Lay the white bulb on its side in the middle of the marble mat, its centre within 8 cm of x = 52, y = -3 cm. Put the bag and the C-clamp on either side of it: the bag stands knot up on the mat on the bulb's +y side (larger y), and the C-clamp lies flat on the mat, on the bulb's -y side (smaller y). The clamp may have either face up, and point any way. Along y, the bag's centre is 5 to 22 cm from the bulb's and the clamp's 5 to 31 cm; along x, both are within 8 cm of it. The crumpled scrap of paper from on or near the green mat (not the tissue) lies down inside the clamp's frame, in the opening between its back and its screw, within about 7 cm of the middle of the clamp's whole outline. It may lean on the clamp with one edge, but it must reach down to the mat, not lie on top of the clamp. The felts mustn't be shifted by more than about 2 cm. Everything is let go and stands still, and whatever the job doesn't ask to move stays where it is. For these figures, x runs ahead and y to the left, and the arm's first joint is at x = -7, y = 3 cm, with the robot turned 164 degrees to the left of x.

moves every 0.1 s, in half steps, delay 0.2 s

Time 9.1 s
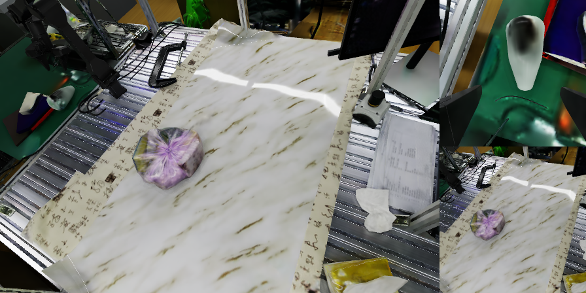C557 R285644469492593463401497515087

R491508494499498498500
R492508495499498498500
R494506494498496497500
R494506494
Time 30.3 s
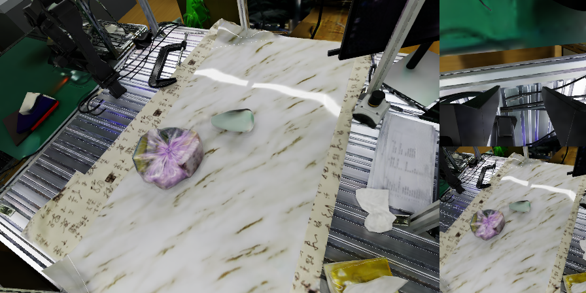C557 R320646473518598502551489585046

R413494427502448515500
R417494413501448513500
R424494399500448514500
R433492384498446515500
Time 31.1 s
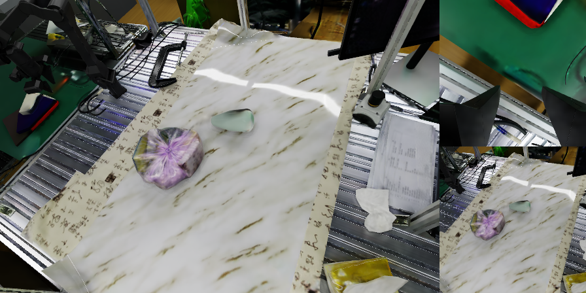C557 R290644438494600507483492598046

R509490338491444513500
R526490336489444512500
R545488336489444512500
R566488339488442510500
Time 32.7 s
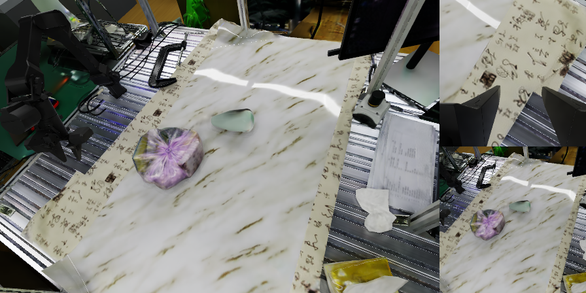C557 R363637340501591458400497492046

R651488506491462496500
R643488516492466495500
R631492523492468495500
R623490529492470495500
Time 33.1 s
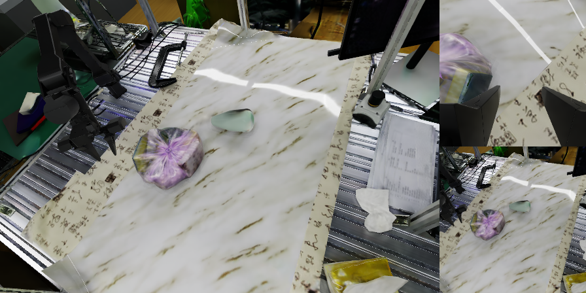C557 R394635340516587454406498465046

R609492533495472496500
R596492532495476496500
R580494530495480496500
R568494528496484498500
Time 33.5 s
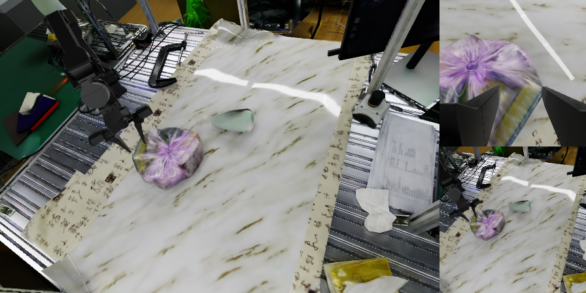C557 R415634345526585454414499449046

R551496524498486497500
R537496517498490497500
R520498509
R509500504
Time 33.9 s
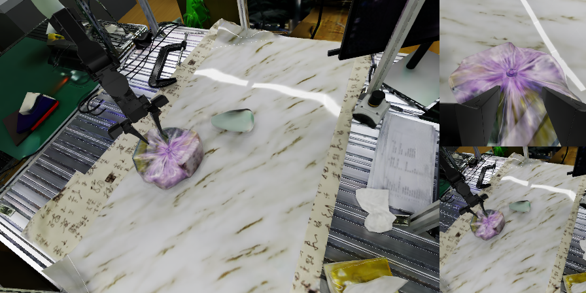C557 R429633350534583456422499438046

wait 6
R502502499
R504502495
R506504494
R506504494
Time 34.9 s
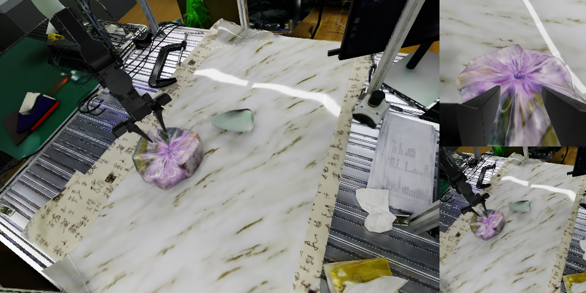C557 R431633351536583456423500437046

R505504492
R505504492
R505502492
R506502494
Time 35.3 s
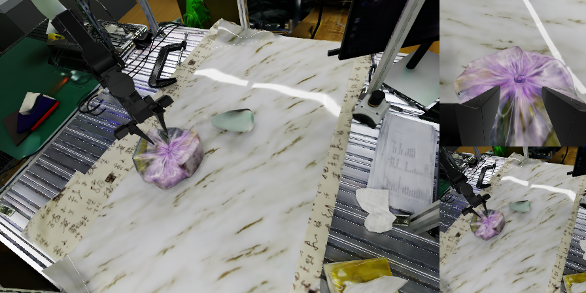C557 R432634350536583456423500437046

R506504494
R506504494
R503504493
R504500495
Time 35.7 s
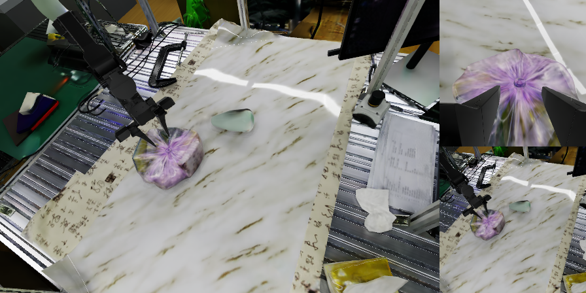C557 R433635349536583456423500437046

R504502495
R504504495
R506504494
R506504494
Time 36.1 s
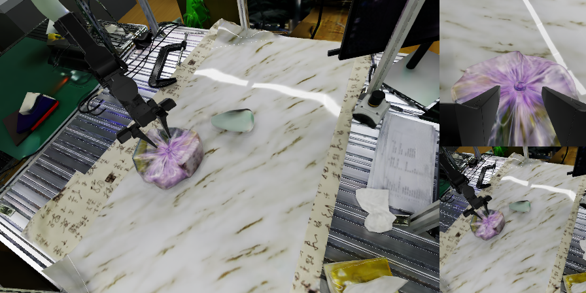C557 R434635348536583456423500436046

R506504494
R505504492
R505504492
R505504492
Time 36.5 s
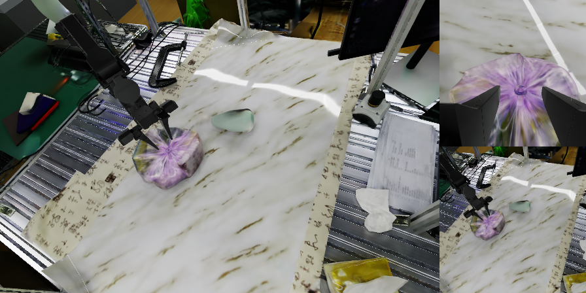C557 R435636347536583456423500436046

R505504492
R506504494
R506502494
R504504495
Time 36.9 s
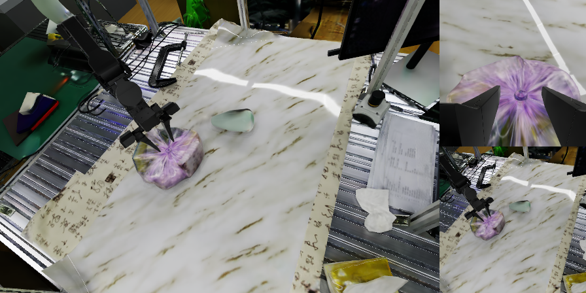C557 R436637345536583456423500436046

R502506499
R500508500
R500512500
R500510500
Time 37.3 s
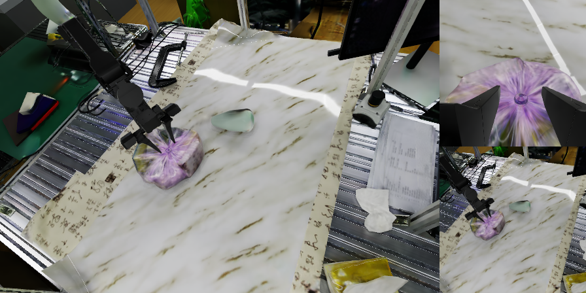C557 R437638344536583456423500436046

R498512501
R498510501
R500510500
R500510500
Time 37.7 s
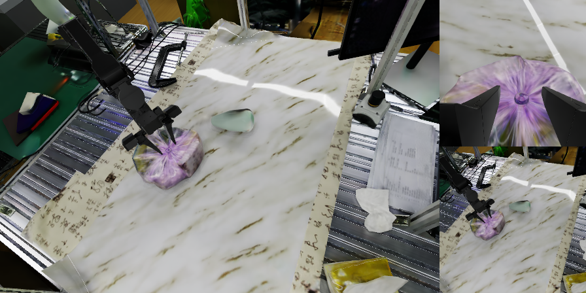C557 R437640344536583456423500436046

R498510501
R498510501
R500510500
R500510500
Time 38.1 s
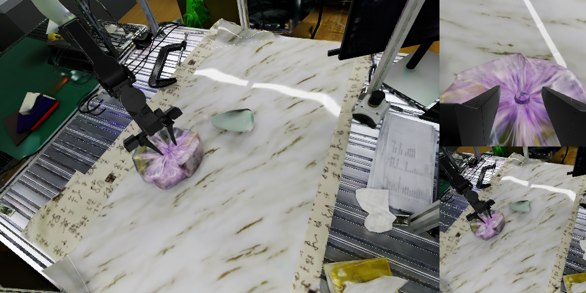C557 R437641345536583456423500436046

R500510500
R500512500
R497512499
R500500500
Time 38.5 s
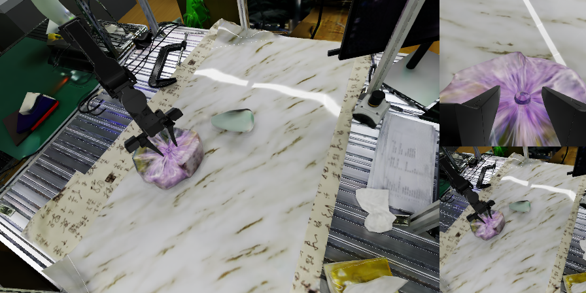C557 R437643344536582456423500436046

R500500500
hold
R500504500
R498504501500500500460
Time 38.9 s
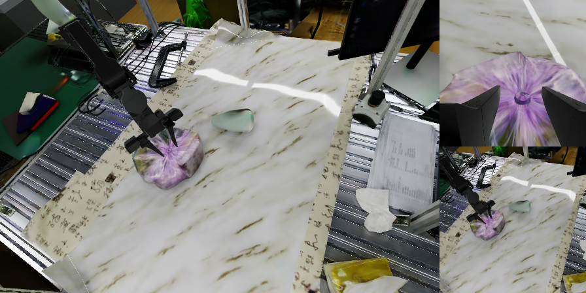C557 R437643344536582456423500436046

R500502500499500498460
R498504501500500500469
R498504501500500500490
R500502500500500500493
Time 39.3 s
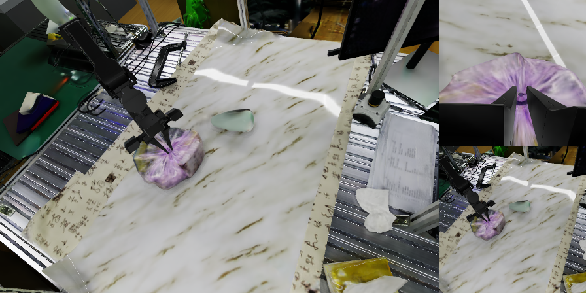C557 R437642344536582455423499437009

R498504501501500502494
R500500500500500500494
R500494500
R500486500
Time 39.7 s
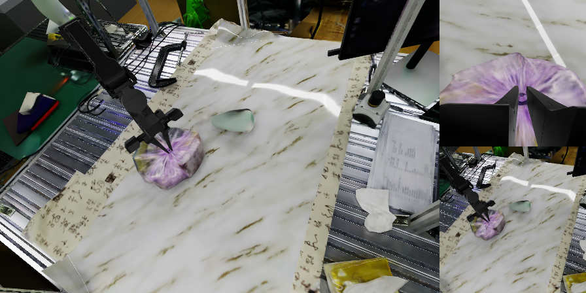C557 R437642344536582455423499437007

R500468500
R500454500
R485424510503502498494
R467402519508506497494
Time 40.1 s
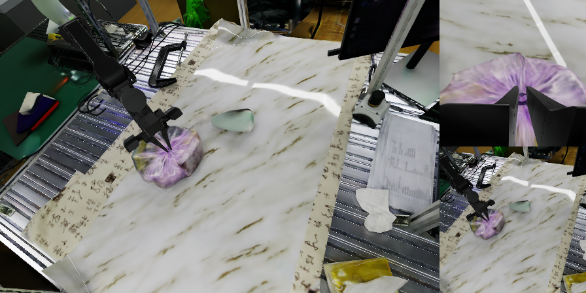C557 R437642344535583456423499437007

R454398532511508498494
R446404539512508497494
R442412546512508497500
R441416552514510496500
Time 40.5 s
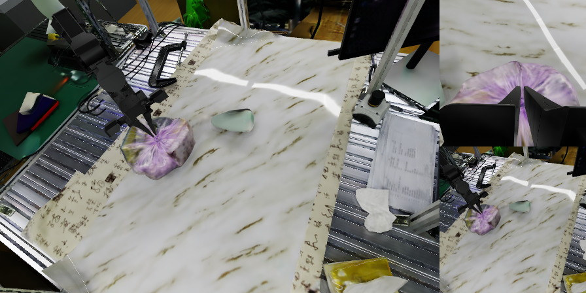C557 R432625348534585459421503439003

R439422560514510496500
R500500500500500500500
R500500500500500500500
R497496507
